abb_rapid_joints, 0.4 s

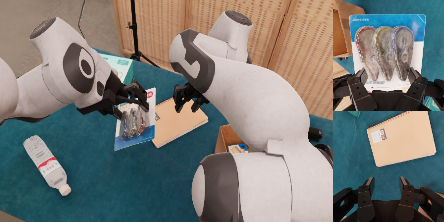R joints 16 36 10 -87 14 117 -68, 603 92 174, -19 26 -95, 62 -71 -32, 45. L joints 9 -14 -6 -146 -43 136 144, 474 198 248, 21 -44 -87, -36 80 -49, 71. Camera -1 -119 1001, 55 25 -80, 42 -91 0
T_ROB_R: MoveAbsJ [15.9,35.7,10.3,-86.6,14.0,117.3,-68.4], vmax, fine, tool0;
T_ROB_R: g_MoveTo 44.6;
T_ROB_L: MoveAbsJ [8.6,-13.7,-5.9,-145.6,-42.7,135.8,143.9], vmax, fine, tool0;
T_ROB_L: g_MoveTo 70.5;

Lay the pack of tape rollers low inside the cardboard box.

T_ROB_R: MoveAbsJ [5.2,30.0,16.4,-90.0,33.3,108.0,-72.6], vmax, fine, tool0;
T_ROB_L: MoveAbsJ [7.9,-15.3,-5.6,-146.6,-46.1,134.3,145.0], vmax, fine, tool0;
T_ROB_L: g_MoveTo 30.4;
